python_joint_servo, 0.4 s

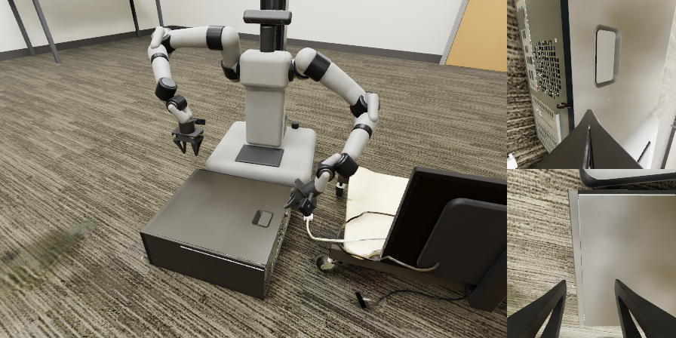R joints -60 82 -67 -124 -40 -47 -58, 303 -226 314, 1 0 -100, 7 100 0, 50. L joints -23 59 -33 -99 100 58 -4, 401 173 211, 12 -70 -70, -4 -71 70, 0. Camera 1143 247 871, -80 -21 -56, -25 97 0
right.servo_j([-1.039, 1.435, -1.176, -2.161, -0.704, -0.828, -1.011])
right.gripper.move(0.050)
left.servo_j([-0.394, 1.027, -0.583, -1.722, 1.745, 1.012, -0.066])
left.gripper.move(0.000)

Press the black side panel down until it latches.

right.gripper.move(0.051)
left.servo_j([-0.384, 0.952, -0.568, -1.652, 1.663, 1.019, -0.124])
